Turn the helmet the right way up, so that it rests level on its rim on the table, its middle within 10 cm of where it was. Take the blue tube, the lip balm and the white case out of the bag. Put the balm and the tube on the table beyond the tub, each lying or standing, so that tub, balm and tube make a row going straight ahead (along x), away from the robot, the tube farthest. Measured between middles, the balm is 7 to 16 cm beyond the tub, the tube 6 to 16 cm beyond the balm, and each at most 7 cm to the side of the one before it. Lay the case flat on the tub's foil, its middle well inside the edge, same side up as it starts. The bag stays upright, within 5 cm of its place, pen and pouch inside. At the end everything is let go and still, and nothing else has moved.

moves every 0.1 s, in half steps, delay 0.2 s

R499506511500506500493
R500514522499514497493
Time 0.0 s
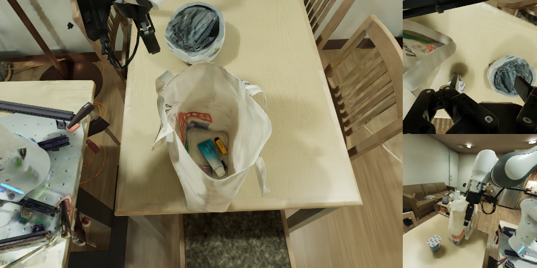C564 R467630379507597522464482592088e361527314

R499530551500530496489
R499544573500544491494
R501562597500558491489
R502574608503566490494
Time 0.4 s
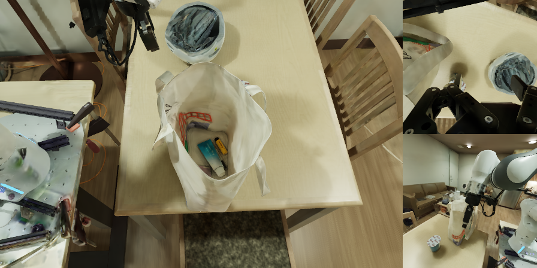C564 R466632384511597521474482595074e362527317

R512582615504570493489
R519584614507570495494
R522564585508552497494
R533564590512550504500
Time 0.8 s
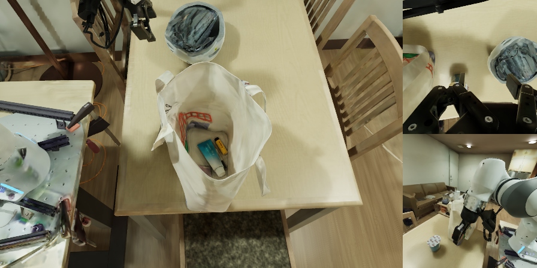C564 R465643400523596516505482598063e370527324

R540564594513552506500
R538552581510542507500
R540566594513542513500
R546578606518546518500
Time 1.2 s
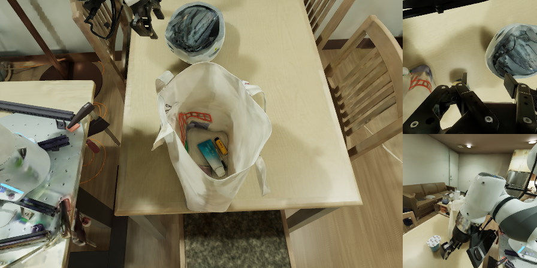C564 R467652412526596513529479594061e384529331

R549590607518546522500
R549600607518544527500
R545592589513534524500
R542576572510528521500
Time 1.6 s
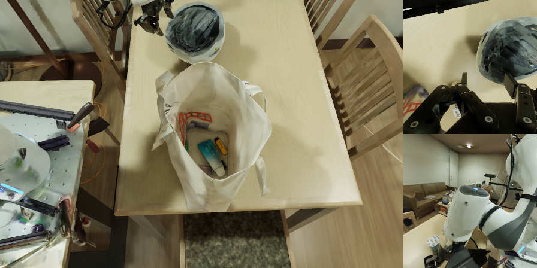C564 R471663424521597516550476583061e403534335

R532548547505518512500
R524524528502510505500
R518506513497506501500
R513498506
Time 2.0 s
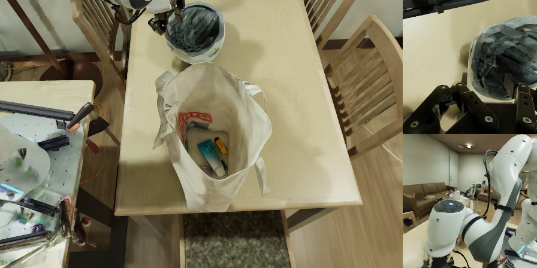C564 R475673433513597519560477577061e416542339

R510496503
R509498500
R508498497
R506500496
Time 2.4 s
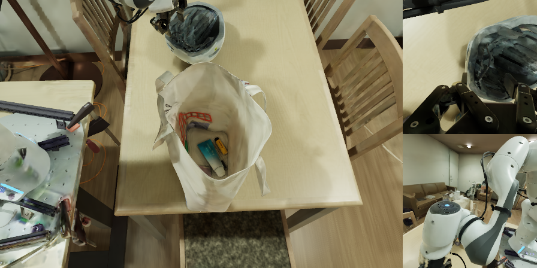C564 R475672434514597518561477576061e417543340

R504502497
hold
hold
hold
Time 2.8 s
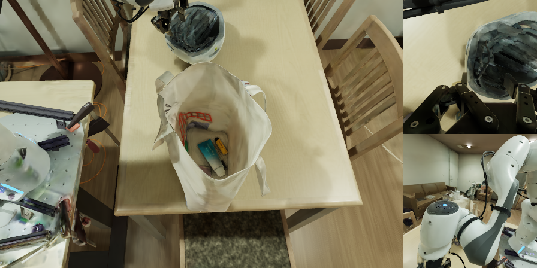C564 R476672433514598517561478576061e417543341

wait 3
R500516500
R498534499
R499570497503502499500
R500598500
R501616503506502501500
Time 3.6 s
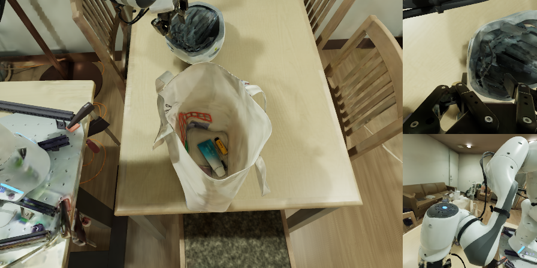C564 R476676432514598515561479576061e419545342

R498624504506502501500
R504606511506502501500
R505586516
R509564522507500499500
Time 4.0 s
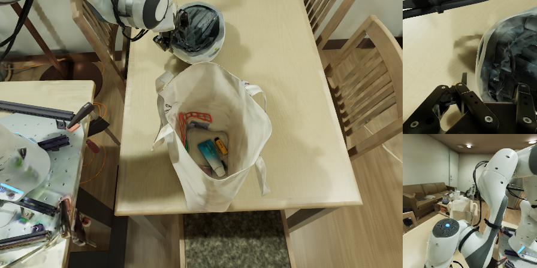C564 R476694430514598515562480575061e424552348

R513552524505500498500
R510532521505500498500
R509516518505500498500
R506504514507500499460
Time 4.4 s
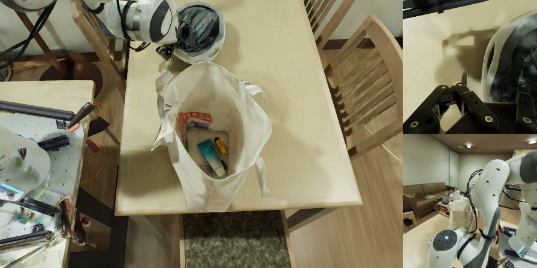C564 R476703432514598515562480575061e427558353

R504498509507500499460
R503496508507500499460
R501496507507500499460
R498498504504500500460
